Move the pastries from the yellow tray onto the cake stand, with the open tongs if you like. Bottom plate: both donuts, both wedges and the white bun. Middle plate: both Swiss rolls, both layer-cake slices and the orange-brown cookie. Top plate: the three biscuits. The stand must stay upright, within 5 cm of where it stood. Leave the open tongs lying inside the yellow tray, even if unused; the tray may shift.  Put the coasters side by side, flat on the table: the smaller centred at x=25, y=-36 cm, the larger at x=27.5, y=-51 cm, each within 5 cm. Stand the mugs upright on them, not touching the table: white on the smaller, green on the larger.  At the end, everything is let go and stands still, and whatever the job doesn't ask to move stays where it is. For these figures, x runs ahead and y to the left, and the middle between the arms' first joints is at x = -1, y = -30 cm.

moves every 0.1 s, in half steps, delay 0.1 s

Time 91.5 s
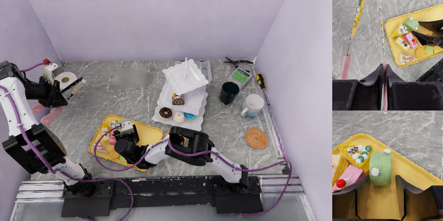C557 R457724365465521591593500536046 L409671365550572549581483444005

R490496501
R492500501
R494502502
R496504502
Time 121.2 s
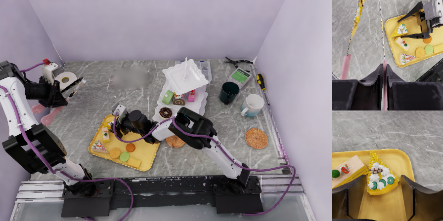C557 R441726372410525536537500593064 L409671365550572549581482444005

R500496502
hold
hold
R502500502498500500460
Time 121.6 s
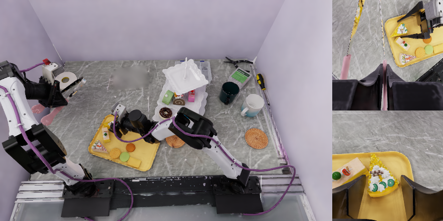C557 R440725372410525536537499593064 L409671365550572549581482444005

R502500502498500500460
R502500502498500500460
R502500502498500500460
R502500504498500500460
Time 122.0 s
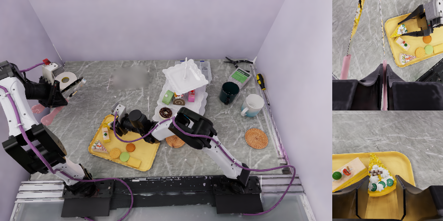C557 R440725372410525535536499593044 L409671365550572549581482444005

R502500504498502500460
hold
hold
R504464502
R506428500500502500490
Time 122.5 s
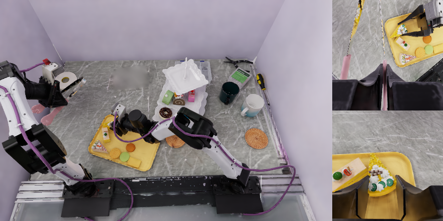C557 R440725371410525535536499593044 L409671365550572549581482444005

R543410481498496494490
R579394462497490490490
R619406434495480486490
R640434420495474482490
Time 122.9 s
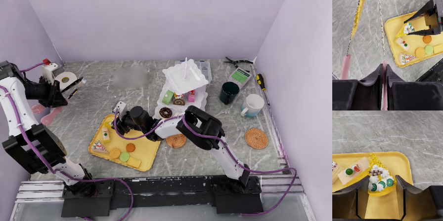C557 R446715368410528533534500594044 L409671365550572549581482444005

R649474406496468476490
R652506395494464472490
R654516393494462472490
R656516393494460473490
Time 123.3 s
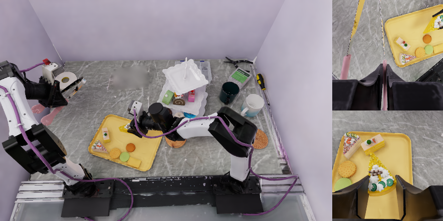C557 R467706357409536521523500597044 L409671365550572549581482444005

R659514401496462476490
R663516405498462478490
R669526414497464480490
R674534420495466482490
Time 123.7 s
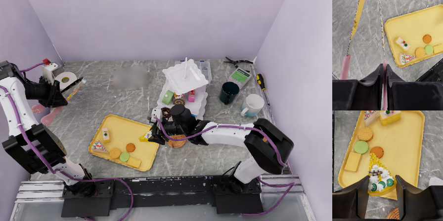C557 R490703346410543509509499600044 L409671365550572549581482444005

R677540434493472485490
R677544442491476489490
R674546454488486493490
R667546460486494499490
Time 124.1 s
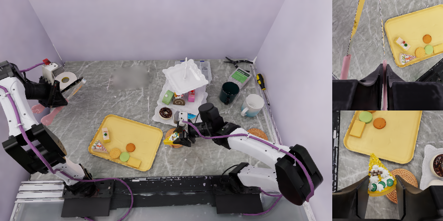C557 R516703345411545508506495600044 L409671365550572549581482444005

R654544475483512507490
R640540484483526515490
R617536512486536525490
R599528539492540533490
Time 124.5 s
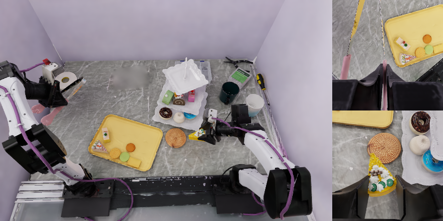C557 R544706352414545525525495597044 L409671365550572549581482444005

R558518564498528534490
R524508582506514534490
R481508567508500527490
R464510552508498523490
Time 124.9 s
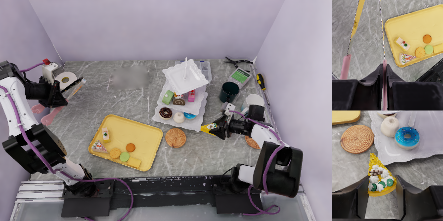C557 R556711364416537541544501590044 L409671365550572549581482444005

R450514528505496516490
R443520510499494514490
R451514509499496510490
R463508515502500506490
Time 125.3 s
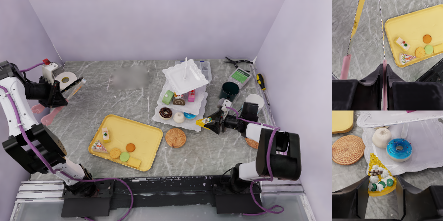C557 R551712371414530541542499591044 L409671365550572549581482444005

R475508508
R484512497
R491516487492502503490
R493520479490500501490
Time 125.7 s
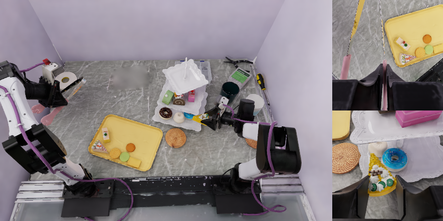C557 R548710375413526543543495590044 L409671365550572549581482444005

R492524475488500501490
R492526475488500501490
R483530481488498501490
R478528494494498502490
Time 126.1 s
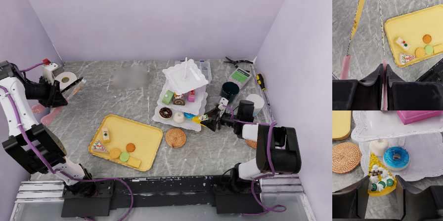C557 R548712374413527542543498590044 L409671365550572549581482444005

R471528510
R467528518
R470524524
R474518524506504500490
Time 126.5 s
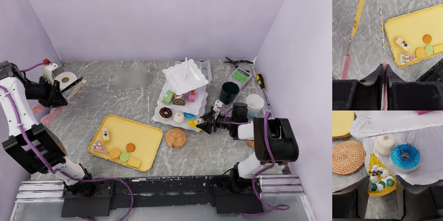C557 R543718373412529539541503591044 L409671365550572549581482444005

R484512525508506501490
R488510521508504501490
R495506514506504498490
R499504508
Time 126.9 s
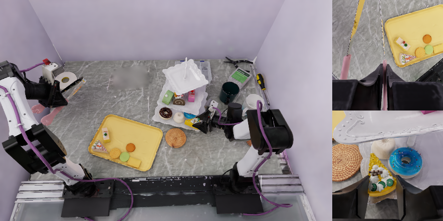C557 R540721375412527540542502591044 L409671365550572549581482444005

R502502504
hold
hold
hold
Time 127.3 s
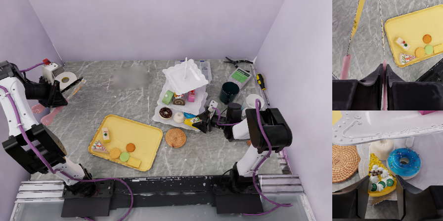C557 R540721376413527541543500590044 L409671365550572549581482444005

R500502500500500500515
R500500500500500500515
R500500500500500500515
hold
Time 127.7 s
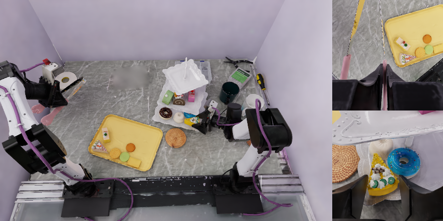C557 R540721376413528541543500590057 L409671365550572549581482444005

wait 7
R499482508504500500500
R499466516508500501500
R505446518510500501500
R511428521512500501500
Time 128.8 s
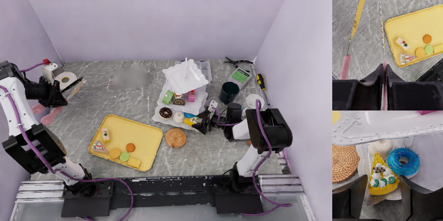C557 R540720376413527542543500590058 L409671365550572549581482444005

R533418508512500501500
R557420490506500500500
R570434471500498498500
R567444457496494496500
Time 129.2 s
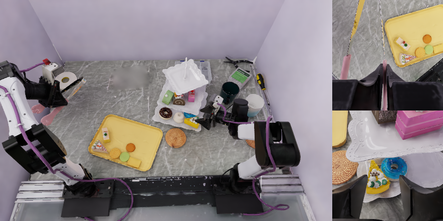C557 R545709378414524546546493589059 L409671365550572549581482444005

R544450447489492491508
R526454440483492487508
R499440428477490478514
R488430421474492470509
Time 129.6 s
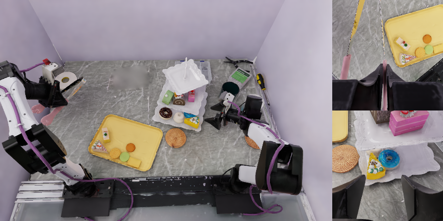C557 R552700374416529546545491589067 L409671365550572549581482444005

R463416405467492458513
R442412390460490447507
R414434380458480443505
R404462379456474443500
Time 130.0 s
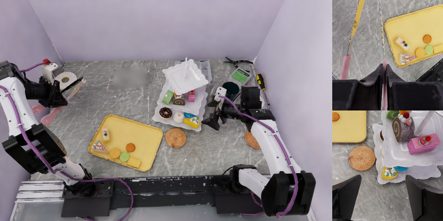C557 R542682363419546535533487594081 L409671365550572549581482444005

R391494396463474455500
R379502419474476466500
R367506454485486487500
R353496477494492504500
